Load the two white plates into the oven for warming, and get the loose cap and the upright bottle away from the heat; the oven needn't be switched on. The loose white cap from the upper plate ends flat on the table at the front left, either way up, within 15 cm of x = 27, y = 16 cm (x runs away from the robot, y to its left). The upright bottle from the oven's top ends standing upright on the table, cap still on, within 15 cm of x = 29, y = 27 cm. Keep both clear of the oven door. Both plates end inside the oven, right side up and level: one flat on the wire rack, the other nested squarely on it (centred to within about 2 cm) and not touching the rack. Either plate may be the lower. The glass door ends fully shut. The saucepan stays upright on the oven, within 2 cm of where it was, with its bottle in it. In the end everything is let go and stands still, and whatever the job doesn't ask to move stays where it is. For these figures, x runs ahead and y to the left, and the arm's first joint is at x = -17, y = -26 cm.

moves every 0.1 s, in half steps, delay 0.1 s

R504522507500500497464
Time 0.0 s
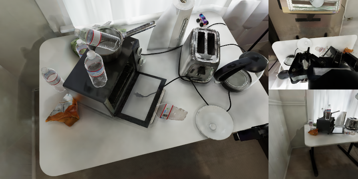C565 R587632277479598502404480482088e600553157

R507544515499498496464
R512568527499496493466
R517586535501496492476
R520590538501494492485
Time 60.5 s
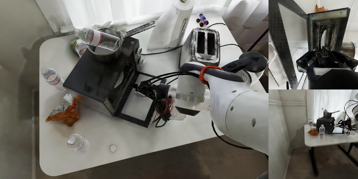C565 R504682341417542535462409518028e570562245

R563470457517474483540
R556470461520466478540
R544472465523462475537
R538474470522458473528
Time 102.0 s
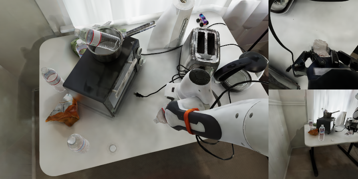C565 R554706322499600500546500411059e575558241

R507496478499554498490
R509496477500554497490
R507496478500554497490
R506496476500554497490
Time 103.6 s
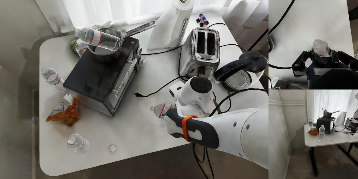C565 R553706315499600500475500403059e572556237

R505498493
R505498493
R505498493
R503498495
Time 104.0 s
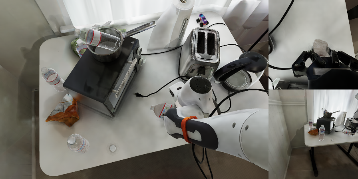C565 R553706315499600500472500404059e571556237

R505498496
R503498497
hold
hold
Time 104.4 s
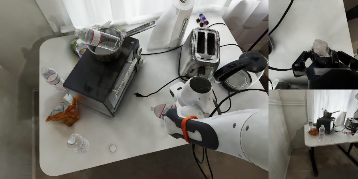C565 R554706314500600499472499404059e571556237

hold
hold
R500498503503500500529
R500498503503500500529
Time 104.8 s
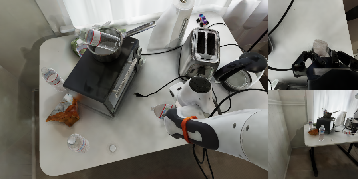C565 R554706314500600499473499404059e571556236

R500498503503500500529
R500498506503500500522
R498496507503500500514
R496496508503500500505
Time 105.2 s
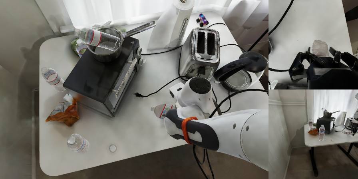C565 R554706313501600499473499404086e571556236

R496496508
R498498507
R498500507
R498500504
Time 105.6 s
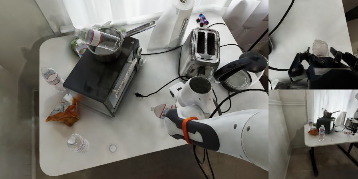C565 R554706314501600499473499404088e572556236

R498502504
hold
hold
R501476502
R501448502
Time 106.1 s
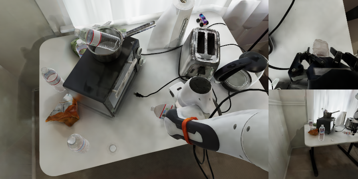C565 R554705314500600500473500404088e572555236

R502412499
R502384493
R524370479
R548368467
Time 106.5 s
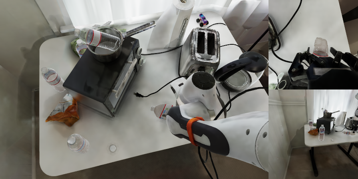C565 R554695316501600502473502404088e575552230

R570394456
R584420447
R587440442
R566462451494498502500
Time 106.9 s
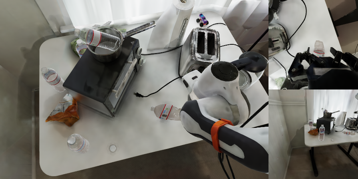C565 R563680314501600502471502404088e583546218

R565464453494496502500
R562464455494494502500
R563464457496494501500
R559464461496494501500
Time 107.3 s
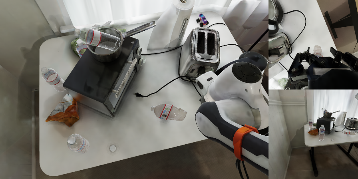C565 R572675309501600502470502405088e588544210

R545470464496494501500
R537474469496494501500
R531478471496494501500
R529482473496494501500
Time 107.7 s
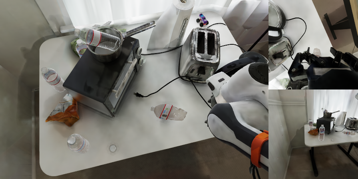C565 R579671307501600502470502405088e591543205

R529484475496494501500
R527484477496494501500
R526484478496494501500
R523484478496492501500
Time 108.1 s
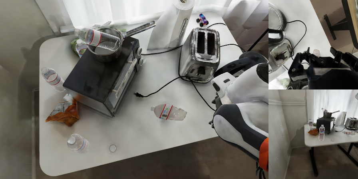C565 R582669305501600502470502405088e592543202

R522486479496492501500
R517488480496494501500
R514492483496494501500
R510494484496494501500
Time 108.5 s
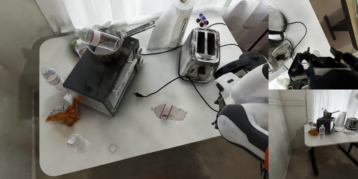C565 R584668304501600502470502405088e593543200

R510494484496494501500
R508494485496494501500
R510494487496494501500
R508494488
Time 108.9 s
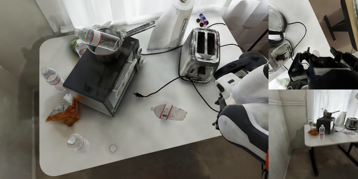C565 R584668304501600501471501404088e594543200

R504496492
R499498496
R496500498
R494502500
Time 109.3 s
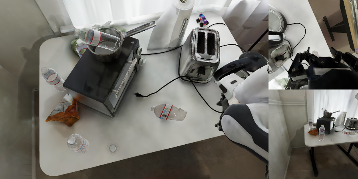C565 R586667302500600500473500404088e594543199

R496502501
R496502501
hold
hold
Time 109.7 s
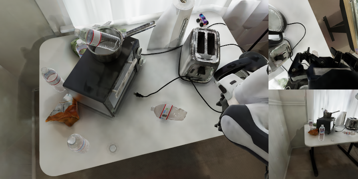C565 R585667302500600500473500404088e594543199

hold
hold
hold
hold
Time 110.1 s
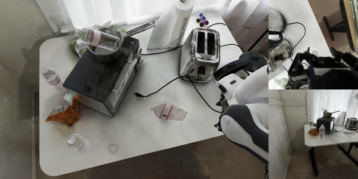C565 R585667302500600500473500404088e594543198

hold
hold
hold
hold
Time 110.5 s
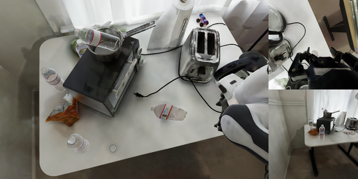C565 R585667302500600500473500404088e594543199

hold
hold
hold
hold
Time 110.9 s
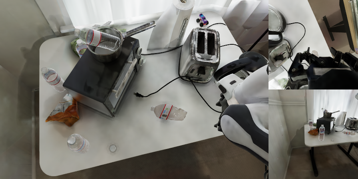C565 R585668302500600500473500404088e594543199

hold
hold
hold
hold
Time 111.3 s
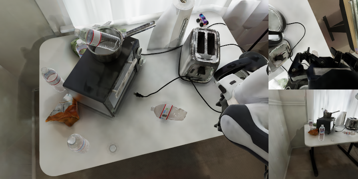C565 R585668302500600500473500404088e594543199

done
